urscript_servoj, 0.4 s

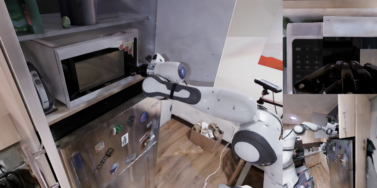R joints -4 16 -9 -86 32 174 -32, 806 -212 98, 95 -17 -27, 18 98 1, 0. Camera 252 540 512, 46 -72 -52, -84 -54 0
servoj([-0.0700, 0.2711, -0.1644, -1.5086, 0.5617, 3.0430, -0.5569])
rq_move(255)

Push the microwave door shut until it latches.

servoj([-0.0567, 0.3906, -0.2060, -1.3417, 0.5226, 2.9853, -0.4954])
